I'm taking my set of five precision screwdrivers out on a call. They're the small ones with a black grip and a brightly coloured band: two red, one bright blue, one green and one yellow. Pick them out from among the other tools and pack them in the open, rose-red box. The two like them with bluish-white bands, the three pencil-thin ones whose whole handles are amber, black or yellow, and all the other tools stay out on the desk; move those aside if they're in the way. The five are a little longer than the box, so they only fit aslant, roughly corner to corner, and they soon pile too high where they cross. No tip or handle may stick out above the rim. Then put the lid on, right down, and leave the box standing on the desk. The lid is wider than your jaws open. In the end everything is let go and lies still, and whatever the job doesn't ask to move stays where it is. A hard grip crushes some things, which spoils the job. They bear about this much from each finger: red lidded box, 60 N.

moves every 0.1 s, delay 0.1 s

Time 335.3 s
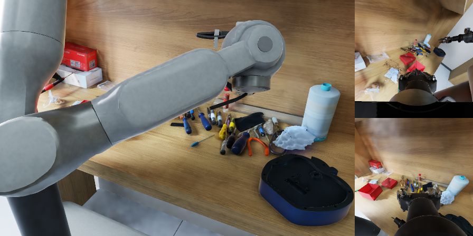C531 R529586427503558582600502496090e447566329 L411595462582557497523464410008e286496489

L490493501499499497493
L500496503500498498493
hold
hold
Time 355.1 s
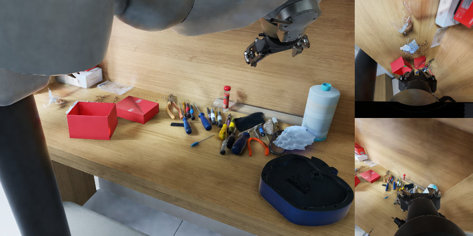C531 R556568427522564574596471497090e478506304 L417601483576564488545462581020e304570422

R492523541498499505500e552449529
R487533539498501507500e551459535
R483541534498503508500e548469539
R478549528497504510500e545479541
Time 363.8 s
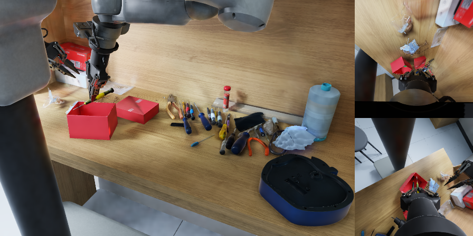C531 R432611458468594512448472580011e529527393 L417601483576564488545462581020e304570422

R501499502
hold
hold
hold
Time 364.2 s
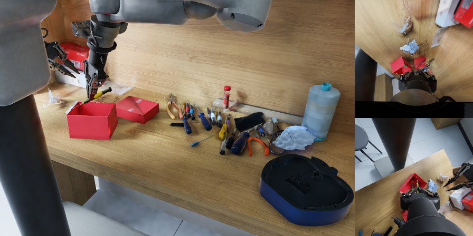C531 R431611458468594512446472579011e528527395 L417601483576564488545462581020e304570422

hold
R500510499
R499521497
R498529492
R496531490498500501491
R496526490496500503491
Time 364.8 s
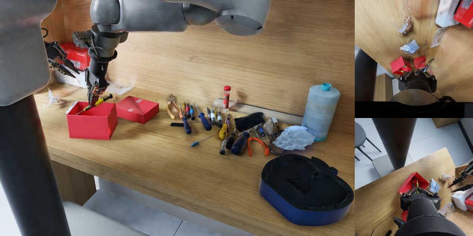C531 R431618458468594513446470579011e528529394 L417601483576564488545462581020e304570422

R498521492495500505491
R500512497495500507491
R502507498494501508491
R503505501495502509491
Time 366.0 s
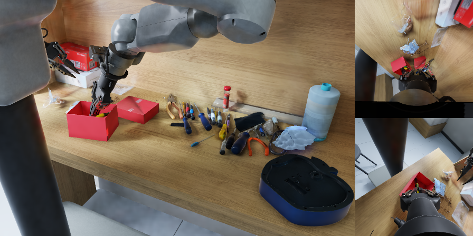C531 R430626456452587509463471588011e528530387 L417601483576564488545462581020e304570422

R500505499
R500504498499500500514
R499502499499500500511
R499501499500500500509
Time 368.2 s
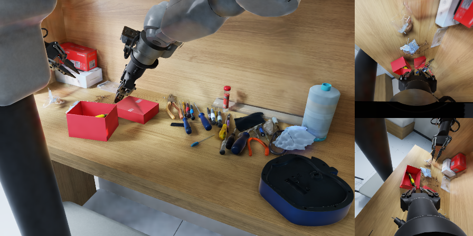C531 R452612460450581530510470595020e530512363 L417601483576564488545462581020e304570422

R544506509498528506500
R542505509498527506500
R542506507497527506500
R542505508498528506500
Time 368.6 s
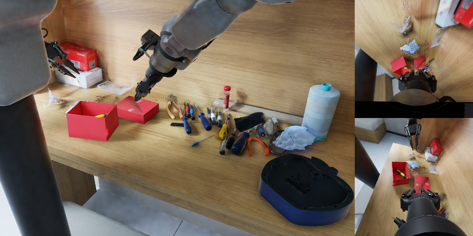C531 R468613465457577547548475584020e529507355 L417601483576564488545462581020e304570422

R541505508498528507500
R541506507498527507500
R541506508498527506500
R540505508498527507500
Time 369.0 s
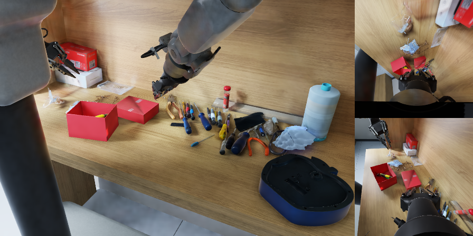C531 R484615469471574560580484558020e528503352 L417601483576564488545462581020e304570422

R538504509498527507500
R540504510498527507500
R538505511498526507500
R538506514498526506500
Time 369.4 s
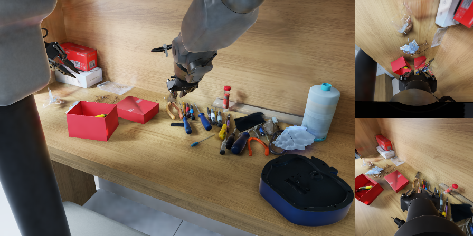C531 R500616473489574566597494523020e528504352 L417601483576564488545462581020e304570422

R528518522494520504500
R519528531491513503500
R507524535493506501500
R501518531495502500500
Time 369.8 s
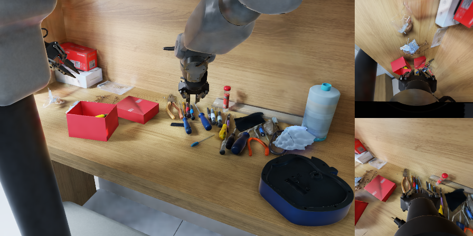C531 R511625479501581559600500498020e529512360 L417601483576564488545462581020e304570422

R497509518
R499500511
R501498504
R502498503
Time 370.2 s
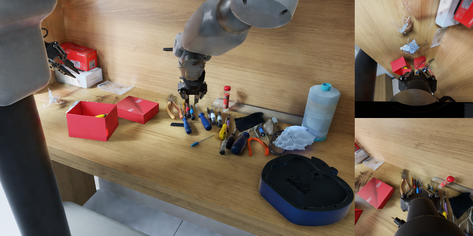C531 R510629484502583556600500497020e530518367 L417601483576564488545462581020e304570422

R502498503
R502498503
R502498503
R501499502
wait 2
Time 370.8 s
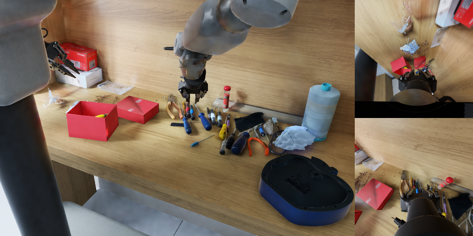C531 R511629485502583556600500497020e530518367 L417601483576564488545462581020e304570422

hold
R500505506500498500494
R500510512500497500494
R500513513500498500495
R499514511
R498513509
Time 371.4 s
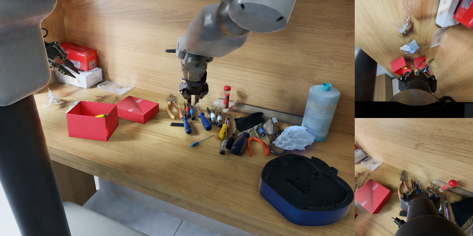C531 R512632489501583556600500499015e530521370 L417601483576564488545462581020e304570422

R498512508
R498508504
R498504500
R498502498
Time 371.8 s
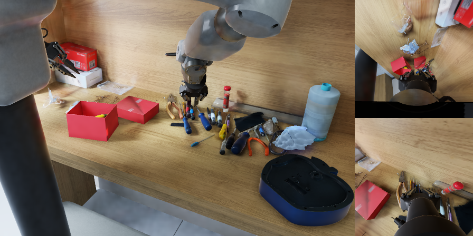C531 R512635492501583556600500499015e530523374 L417601483576564488545462581020e304570422

R498502498
R498502498
R499502498
R499502498
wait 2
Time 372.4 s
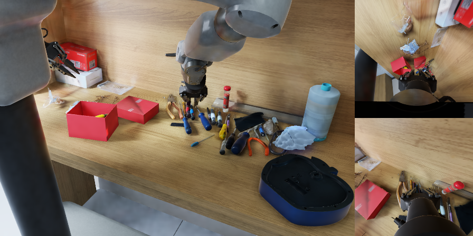C531 R511636492501583556600500499015e530523374 L417601483576564488545462581020e304570422

hold
hold
hold
R500500500500500500494
R500500500500500500494
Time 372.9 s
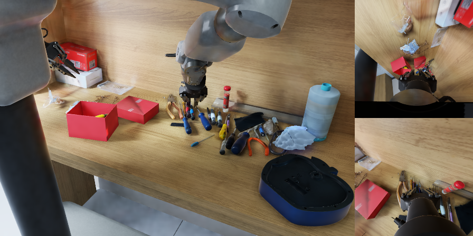C531 R511636492500583556600500499014e530523373 L417601483576564488545462581020e304570422

R500500500500500500491
R500500500500500500493
R500500500500500500494
R500500500500500500495
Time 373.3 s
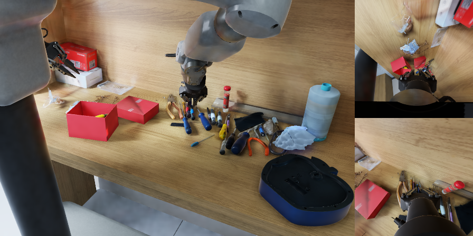C531 R511636492500583556600500499008e530523373 L417601483576564488545462581020e304570422

R500500500500500500495
R499485500
R499470500
R491449499508498499493
R482437495514497499493
R468456483510487497493
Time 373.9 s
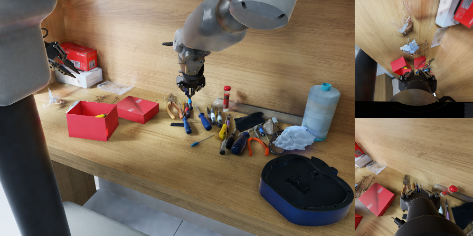C531 R507622491499579562600500501008e530518368 L417601483576564488545462581020e304570422

R461476478505477493493
R459492478502473492493
R461496480500472491493
R462497483500473491493
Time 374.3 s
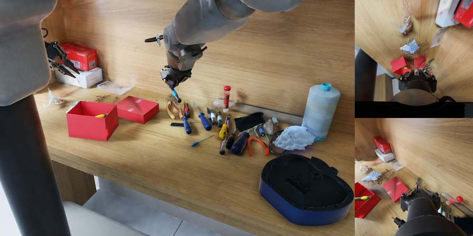C531 R491614484485575564594490534008e530510360 L417601483576564488545462581020e304570422

R461496485501473492493
R460497484501472492493
R461496484501472491493
R460496485501472491493
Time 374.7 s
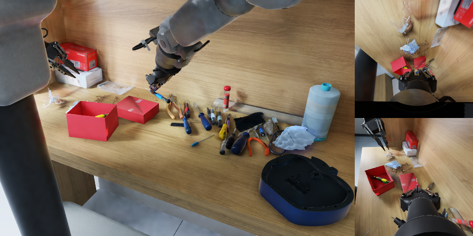C531 R476613476470578555571479567008e530510360 L417601483576564488545462581020e304570422

R458495486501472492493
R458495487501472492493
R457495487502472492493
R456495487502472492493
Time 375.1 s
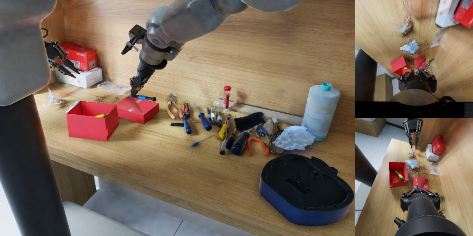C531 R460613469461582541535472589008e531512365 L417601483576564488545462581020e304570422

R456495486501472492493
R456494487501471492493
R455494487501471492493
R456495488502472493493
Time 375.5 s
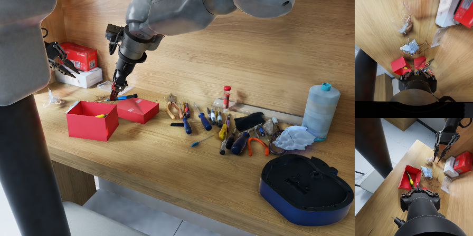C531 R445613461459588524494471595008e532516376 L417601483576564488545462581020e304570422

R457495488502473493493
R467496491501479495493
R474495495501485497493
R488497499501492498493
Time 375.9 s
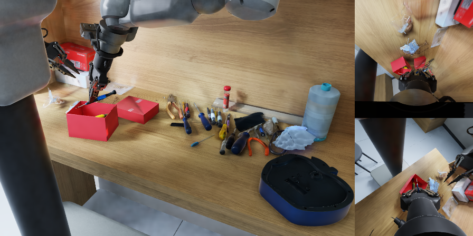C531 R431612456461591512461472588008e531521391 L417601483576564488545462581020e304570422

R494497500501497499493
R499498501
R499499501
hold
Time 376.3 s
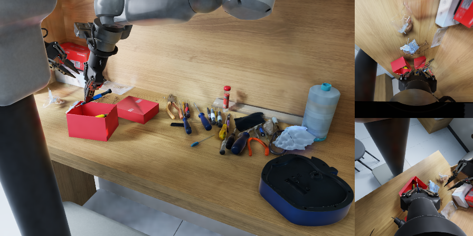C531 R429612456461592511457472586008e530522395 L417601483576564488545462581020e304570422

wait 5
R500511500500500501493
R499522499
R498530494497500504493
R495531490496500507493
R499523493495502508493
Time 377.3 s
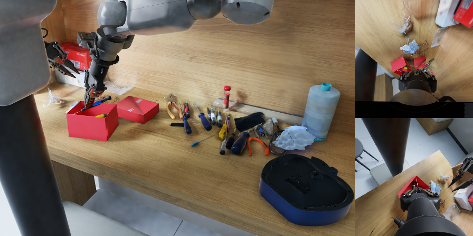C531 R427619456457590510457470585008e530524394 L417601483576564488545462581020e304570422

R500514493494502509493
R503507498496502509493
R504505499496503508493
R504504500497502504514
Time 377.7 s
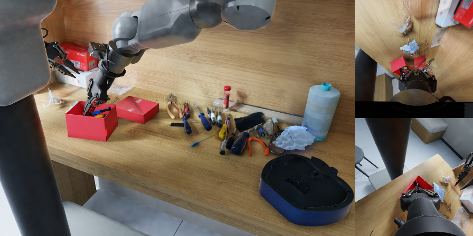C531 R426623454446584505462470588008e530525391 L417601483576564488545462581020e304570422

R503504500499501501510
R500502500500500501508
hold
hold
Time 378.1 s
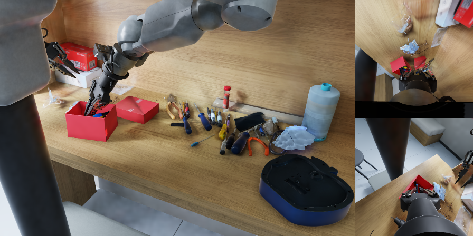C531 R427624454444583505463470588017e530525390 L417601483576564488545462581020e304570422

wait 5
R508489499
R515478499
R526468504500506500500
R532465507500512501500
